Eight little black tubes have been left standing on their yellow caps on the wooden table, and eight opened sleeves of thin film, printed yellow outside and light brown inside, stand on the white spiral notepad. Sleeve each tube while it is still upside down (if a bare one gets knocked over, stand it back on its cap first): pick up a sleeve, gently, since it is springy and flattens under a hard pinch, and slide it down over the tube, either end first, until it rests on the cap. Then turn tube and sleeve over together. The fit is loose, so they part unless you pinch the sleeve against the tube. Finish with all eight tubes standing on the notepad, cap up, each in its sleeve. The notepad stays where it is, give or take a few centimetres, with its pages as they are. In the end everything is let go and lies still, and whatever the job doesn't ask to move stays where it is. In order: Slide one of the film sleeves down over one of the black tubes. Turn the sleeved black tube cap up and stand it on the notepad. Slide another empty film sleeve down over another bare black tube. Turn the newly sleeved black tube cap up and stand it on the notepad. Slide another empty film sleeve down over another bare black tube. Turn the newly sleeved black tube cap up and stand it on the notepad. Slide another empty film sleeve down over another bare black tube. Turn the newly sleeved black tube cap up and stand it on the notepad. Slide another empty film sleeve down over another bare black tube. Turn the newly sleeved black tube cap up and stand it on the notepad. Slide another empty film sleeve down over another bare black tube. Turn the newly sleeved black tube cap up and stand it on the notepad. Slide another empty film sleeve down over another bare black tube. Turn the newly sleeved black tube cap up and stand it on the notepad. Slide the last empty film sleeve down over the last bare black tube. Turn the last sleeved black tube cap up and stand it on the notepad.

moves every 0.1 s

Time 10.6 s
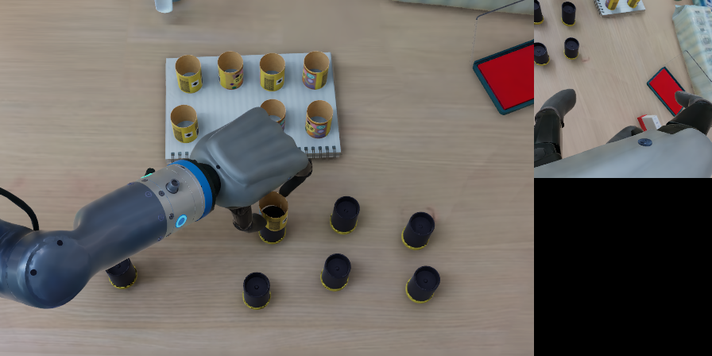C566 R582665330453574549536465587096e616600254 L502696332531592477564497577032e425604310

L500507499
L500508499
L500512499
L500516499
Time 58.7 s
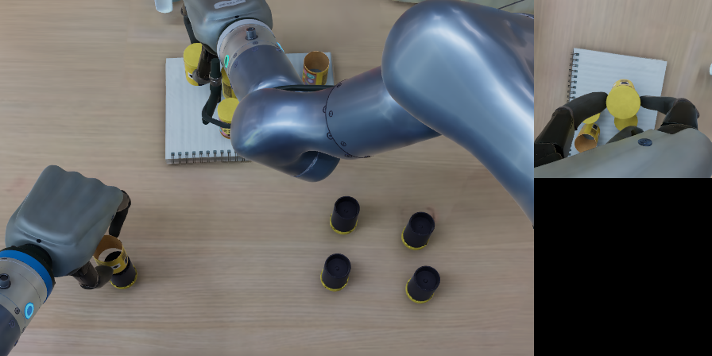C566 R482691375477597496483500599030e534596312 L460694319537593494517500598032e422610306

R500513500501500499500 L503503498501500500500
R501523500 L502504499
R501530500 L500504501
R501528499 L500503501
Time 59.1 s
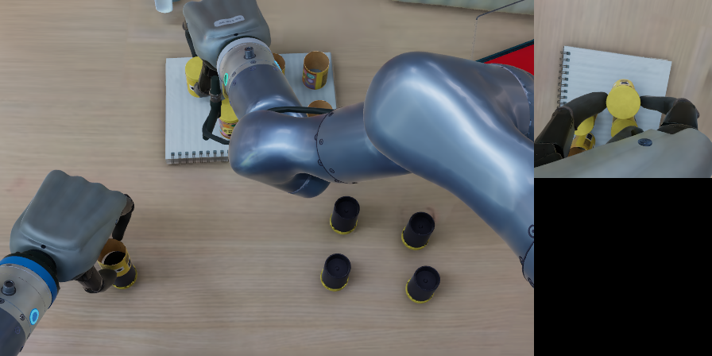C566 R482699376477597497483499599030e532603309 L461695318537593495517499599032e422612305

R501522499 L500504500
R501513501 L500505500
R501508500 L500505500
R500503500 L500506500
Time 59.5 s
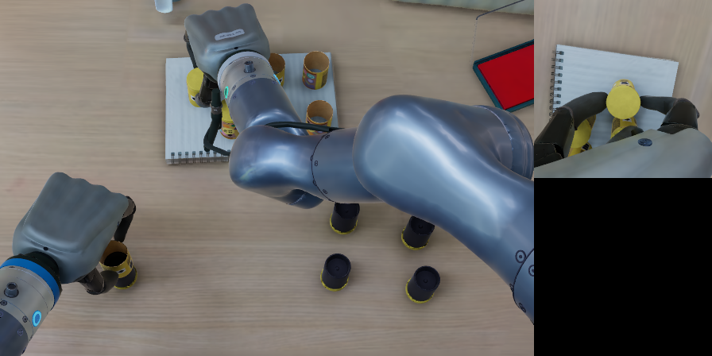C566 R482704376477597497483499599030e531610305 L461697318537593495517499598032e423613305

R501502499 L499508500
R501502499500500500522 L499513500
R501502499500500500522 L499517499
R501501499500500500512 L499518499
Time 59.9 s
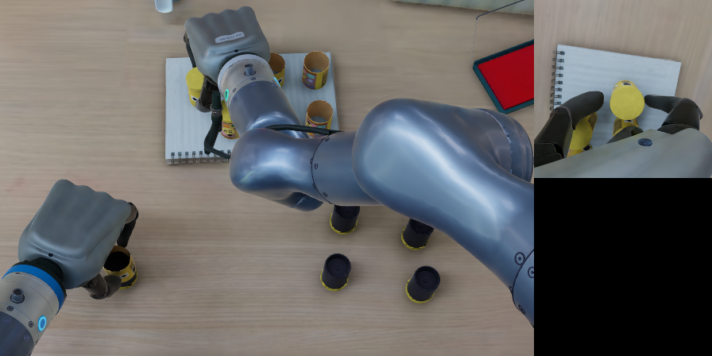C566 R482705375477597497483499599040e531610305 L461702318538593495517499598032e423616303

R501499501500500500505 L499518499
R501495501 L499514500
R501492501 L499510499
R500483501 L499505500500500501495e494503495
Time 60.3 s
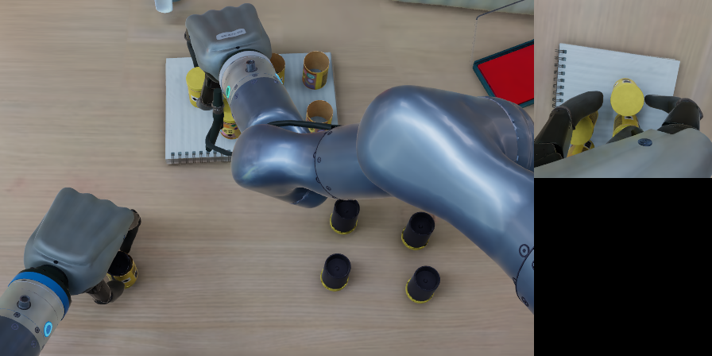C566 R482703375478597497483499598041e532607307 L461707318537593495517498598032e423618301

R499475501 L499503499500500501495e493501496
R506468499499502505510
R513466497498503510510
R516472497498502509506
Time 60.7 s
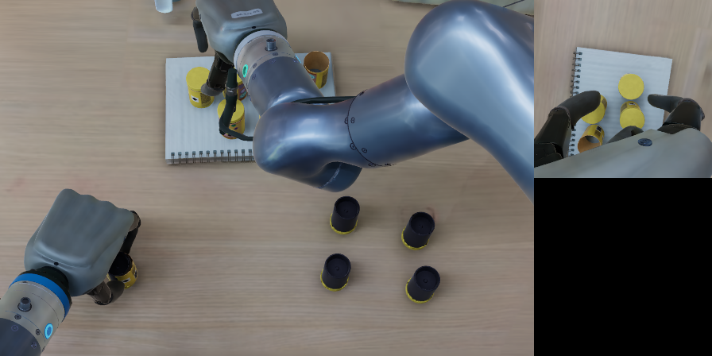C566 R484693374471595495485500599047e538597313 L461707318537593495517498598030e422619300

R517475492498502510500 L499497500
R519476485497503511500 L499493500
R519479486498502509500 L500492501
R517483486499502509500e536494503 L502480504499499495500
